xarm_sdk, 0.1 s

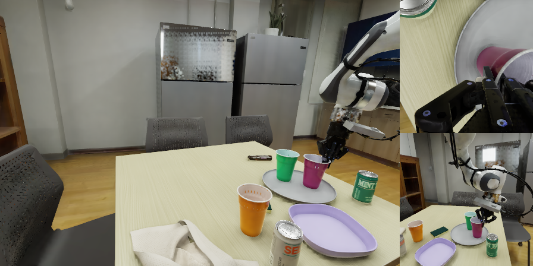R 541 -292 101, 2 25 -97, 25 94 25, 8. Camera 94 444 403, 88 -39 -26, -40 -92 3
arm.set_servo_cartesian([540.8, -292.0, 100.9, 165.7, -2.4, 165.5])
arm.set_gripper_position(78)

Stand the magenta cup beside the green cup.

arm.set_servo_cartesian([537.9, -290.2, 103.2, 165.6, -2.2, 165.3])
arm.set_gripper_position(71)
